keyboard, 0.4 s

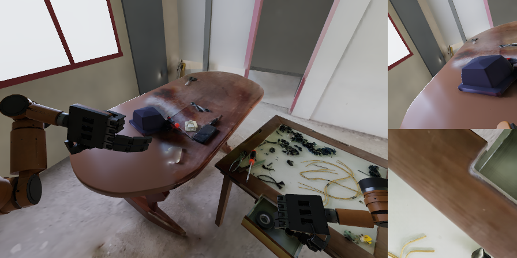R 412 754 309, 30 95 7, 60 -13 -79, 29, tips -96 -77 146, -101 -120 148, -64 -120 143, -37 -90 42, -19 -109 35. L -307 434 544, 2 53 85, 95 -27 15, 151, tips -94 46 167, -183 208 115, -160 232 110, -37 91 42, -19 109 35. Base. Camera 739, 1 60 80, 100 -1 0

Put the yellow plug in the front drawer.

R> z24 thumb 0 3 3 index -7 -10 7 middle -17 -25 8
